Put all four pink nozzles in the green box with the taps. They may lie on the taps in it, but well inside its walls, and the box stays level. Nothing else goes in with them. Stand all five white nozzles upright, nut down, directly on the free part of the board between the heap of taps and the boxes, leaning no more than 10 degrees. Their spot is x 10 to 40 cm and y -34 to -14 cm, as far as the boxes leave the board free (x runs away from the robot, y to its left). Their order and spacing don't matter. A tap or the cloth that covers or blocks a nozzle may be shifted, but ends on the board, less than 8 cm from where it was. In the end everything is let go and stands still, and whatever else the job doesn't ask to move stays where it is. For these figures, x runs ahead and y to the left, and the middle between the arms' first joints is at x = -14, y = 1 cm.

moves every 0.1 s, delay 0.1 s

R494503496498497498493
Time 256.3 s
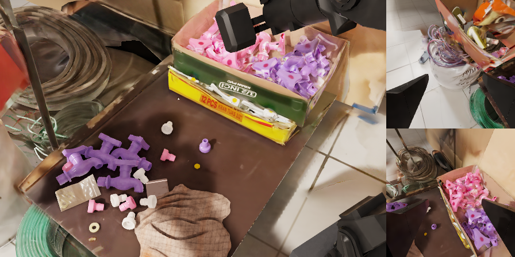C551 R522595385462565566586499551086 L390592306462563568587498550086

R488507491496494496494
R478519483493487491484
R472530478490483487487
R469542476488480485478
R470547477488480484489
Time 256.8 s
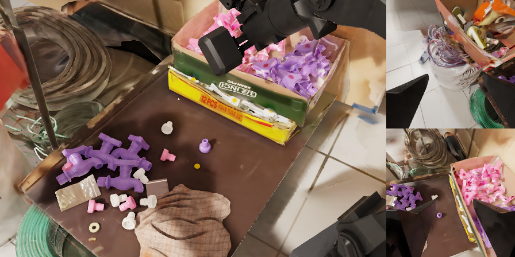C551 R513604377461577550575495566058 L390592306462563568587498550086

R471551478488480484475
R472553478488480483492
R474556479487480483483
R475556479487480483500
R475555480488481484493
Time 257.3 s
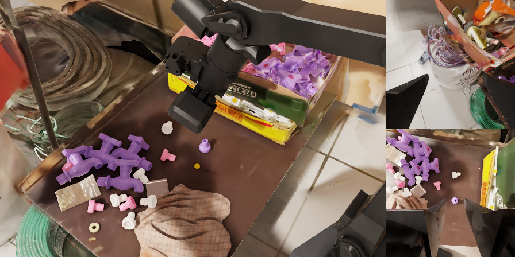C551 R500630366474595519545494589024 L390592306462563568587498550086

R477553482489482485500
R483539487492487490500
R489525492495491493500
R495510497498496497500
R498503499
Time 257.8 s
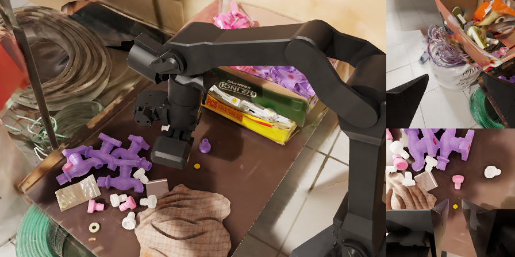C551 R492650358491600500523502597021 L390592306462563568587498550086

hold
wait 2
R498505503
R496510505
R493520509
R491526511
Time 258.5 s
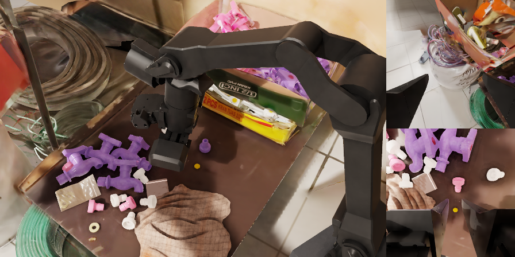C551 R491653359491600500523502597021 L390592306462563568587498550086

R492527508
R494524505
R498516502
R499509501
R500503500
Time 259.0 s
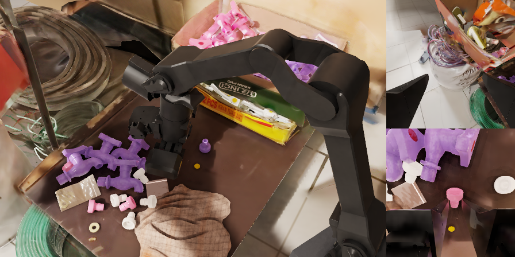C551 R488664362491600500523502597021 L390592306462563568587498550086

R500502500
R500501500500500500495
R500501500500500500495
R500500500500500500490
R500500500500500500493
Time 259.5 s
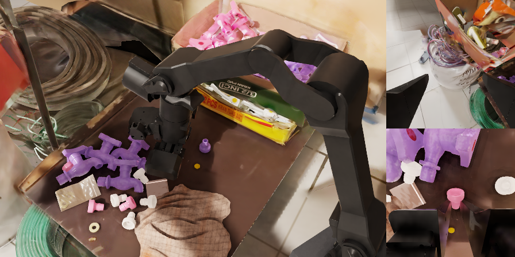C551 R488665362491600500523502597013 L390592306462563568587498550086

R500500500500500500493
R500500500500500500494
R500500500500500500495
R500500500500500500495
R500500500500500500495
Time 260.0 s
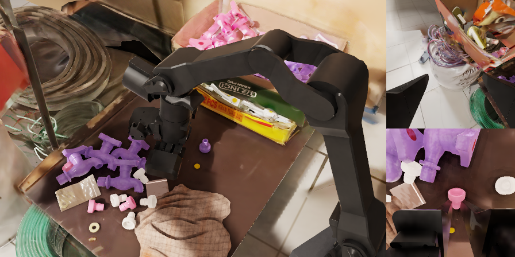C551 R488665362491600500523502597010 L390592306462563568587498550086

R500500500500500500505
hold
hold
hold
R501492500
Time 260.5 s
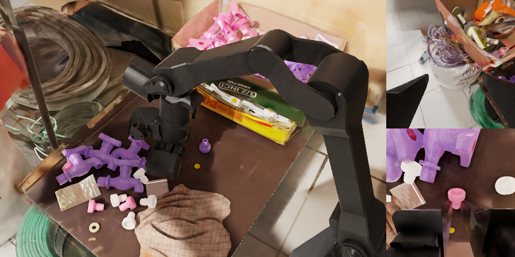C551 R488665362491600500523502597010 L390592306462563568587498550086

R501484499
R501480500
R500479501
R500487501
R500495500
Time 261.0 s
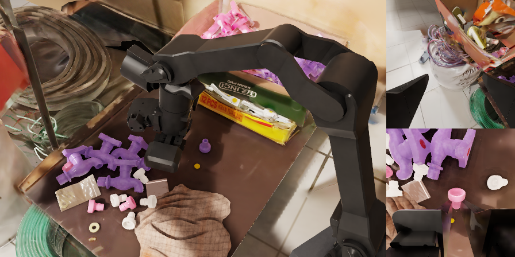C551 R488657362491600500523502597010 L390592306462563568587498550086

hold
hold
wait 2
R503490503500502500500
R506480506
R515461513502506501500
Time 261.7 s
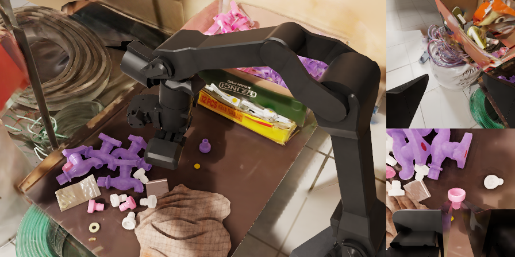C551 R489655363491600500523502597010 L390592306462563568587498550086

R522448519503508502500
R530441526504511503500
R535442529505513503500
R540448534505515503500
R543453537505517503500
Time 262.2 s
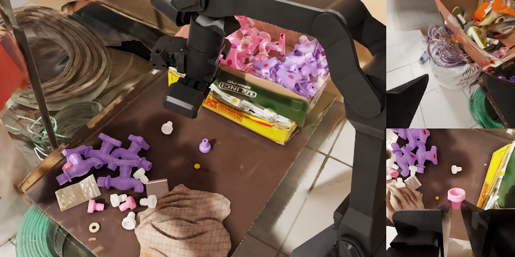C551 R502629375487599508540498592010 L390592306462563568587498550086

R548464541505518502500
R552472543504519501500
R554488544502519500500
R555501545501520499500
R546521538497516498500
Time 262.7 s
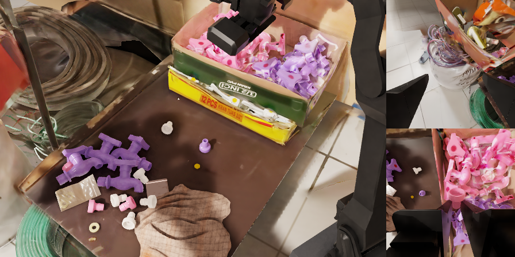C551 R526616396489598518567494574010 L390592306462563568587498550086

R539534532494513497500
R523539518493507497500
R511538509494504498500
R502526502497501499500
R501516501
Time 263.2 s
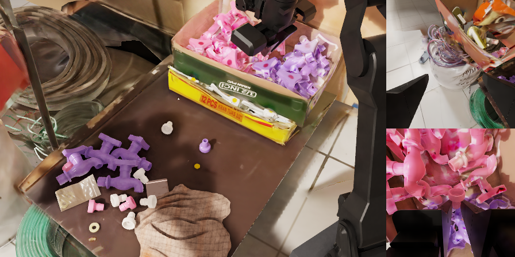C551 R539632407496599510577497563010 L390592306462563568587498550086

R501506500
hold
R500499500500500500515
R500499500500500500515
R500499501500500500509
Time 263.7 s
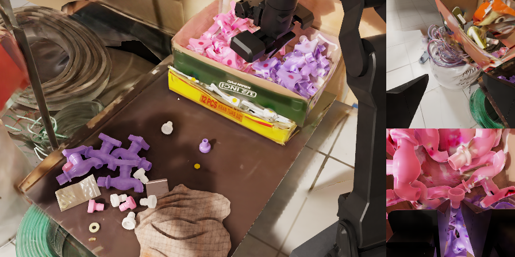C551 R539635407496599510578497563021 L390592306462563568587498550086

R500500500
hold
hold
hold
hold
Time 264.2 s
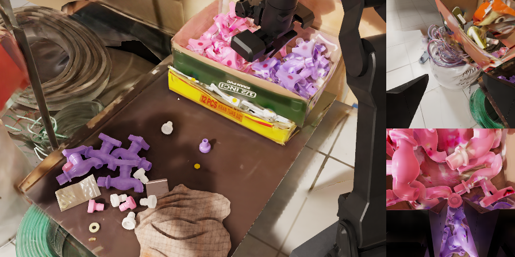C551 R539634407496599510578497563025 L390592306462563568587498550086

hold
hold
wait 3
R500493499
R499485499
R492471496504492500500
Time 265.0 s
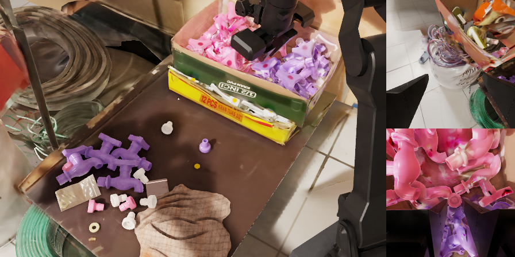C551 R539633407497599510578497563025 L390592306462563568587498550086

R485462493508484500500
R469461487511469499500
R459465481512459497500
R449477477510452494506
R445486475507450492506
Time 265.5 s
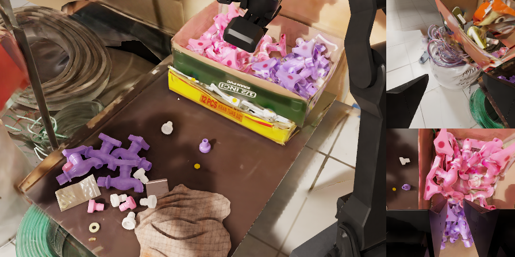C551 R526616401490597521541485590026 L390592306462563568587498550086

R445502475504450491507
R446513475503449490500
R451530477500450489500
R454540479499451488500
R462551482496453487500
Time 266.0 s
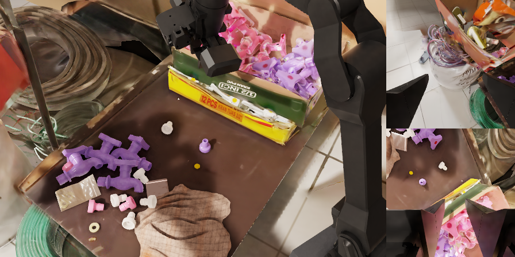C551 R500622388488598514455482587033 L390592306462563568587498550086

R467557484494453486500
R476558488494458488500
R480557490494461490500
R487543493496472493500
R492529496497481496500
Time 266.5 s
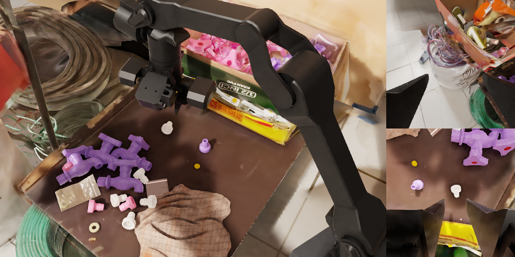C551 R486649381501600498406502534033 L390592306462563568587498550086

R496511498499491499500
R500503500
R500500500
hold
hold
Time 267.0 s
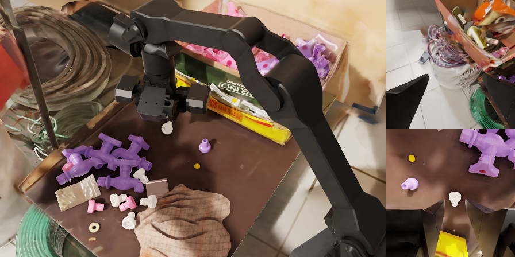C551 R485654380503600497403504522033 L390592306462563568587498550086

R500507502
R500514503
R500521503
R500525502
R500519502
R500511501
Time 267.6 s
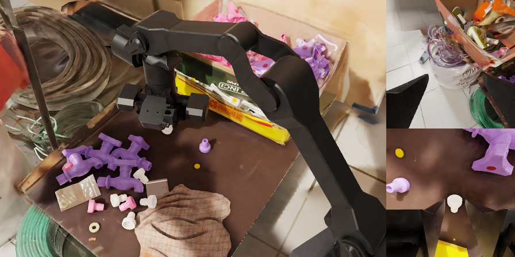C551 R485662381503600497403504523033 L390592306462563568587498550086

R500504501
hold
R500501500500500500495
R500500500500500500495
R500500500500500500490
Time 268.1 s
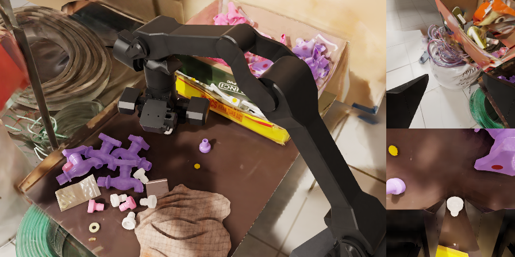C551 R485664381503600497403504523028 L390592306462563568587498550086

R500500500500500500490
R500500500500500500490
R500500500500500500490
R500500500500500500490
R500500500500500500495
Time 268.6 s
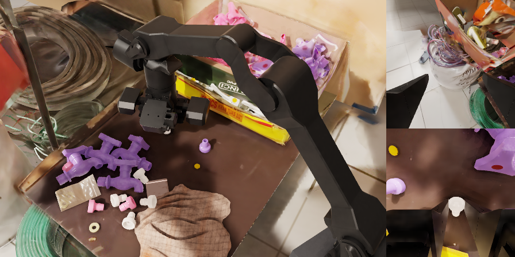C551 R485664381503600497403504523021 L390592306462563568587498550086

R500500500500500500495
R500500500500500500495
R500500500500500500505
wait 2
R500492500
R500484500
R499479500
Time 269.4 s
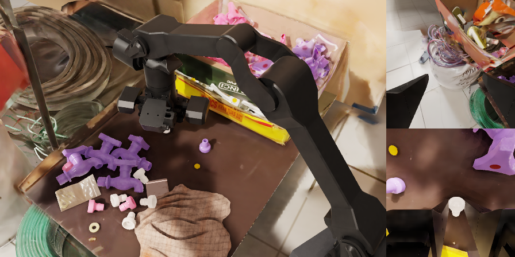C551 R485663381503600497403504523021 L390592306462563568587498550086

R500479500
R500487501
R500495501
hold
hold
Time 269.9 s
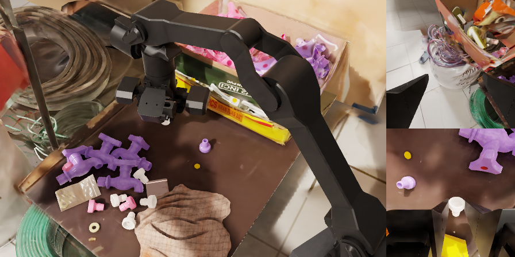C551 R485656381503600497403504523021 L390592306462563568587498550086

R500498497500506500500
R501497494500512500500
R503497487500525500500
R504496482500535501500
R504497478500543501500
R505498477500546501500
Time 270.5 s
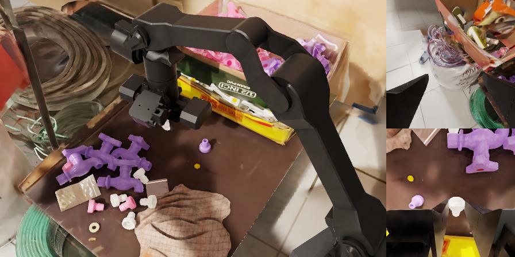C551 R487655376503600497418505557021 L390592306462563568587498550086

R505501476500546501500
R505502476500546501500
R505504476500546501500
R505506476500546501500
R504510480499540501500
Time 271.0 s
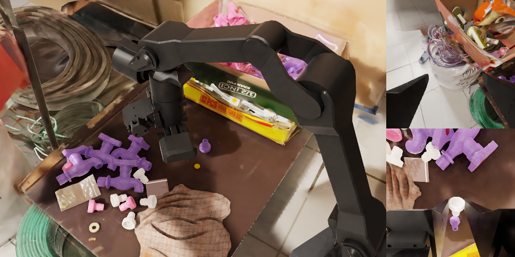C551 R489656363501600497484503599021 L390592306462563568587498550086

R504514484499533501500
R502516491500520500500
R501516495500511500500
R500511499500504500500
R500508500
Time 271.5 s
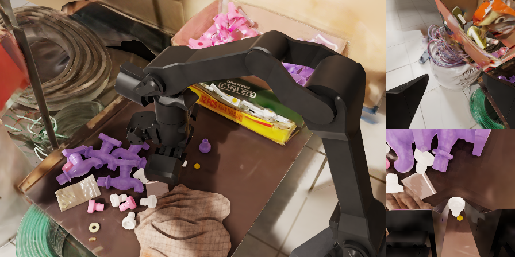C551 R491662357501600497524502597021 L390592306462563568587498550086

R500503501
hold
R500500500500500500514
R500500501500500500514
R500500500500500500509
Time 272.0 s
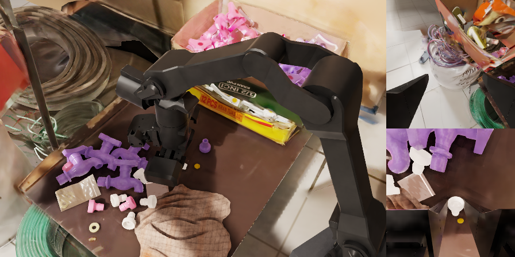C551 R491664357501600497525502597031 L390592306462563568587498550086

hold
hold
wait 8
R500494500500501501500
R500488500500502501500
R500483501501512503500
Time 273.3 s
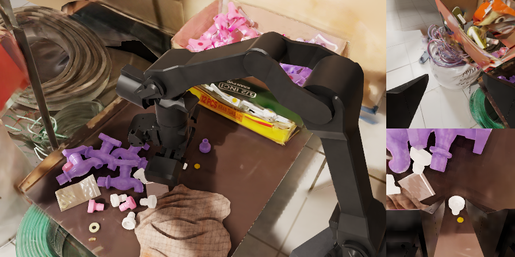C551 R491663357501600497525502597034 L390592306462563568587498550086

R501481500500522504500
R502486500498537507500
R503492499497546508500
R504496498495550509495
R504495498495550510495
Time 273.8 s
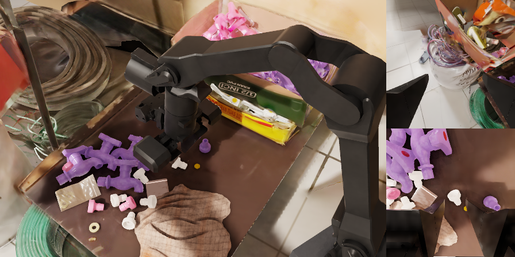C551 R492656357491600499572507569033 L390592306462563568587498550086

R504496499493550511500
R504496499492550511500
R505497498490550511500
R505498498488550511500
R505498498487549511495
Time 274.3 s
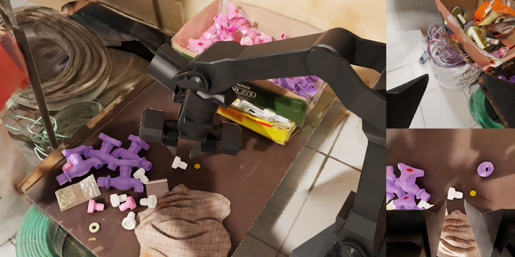C551 R494654357475597503596525487030 L390592306462563568587498550086

R505498499486548512495
R506499499485548513500
R505500498484548513500
R505501498482547513500
R505502498480546514500
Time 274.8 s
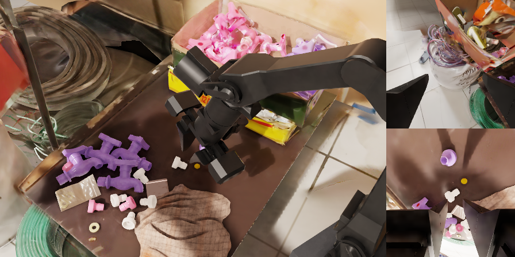C551 R496654357462592507546526415025 L390592306462563568587498550086

R505502499480543514500
R504502499481540513500
R503502500486530510500
R502502500490520507500
R501501500496508503500
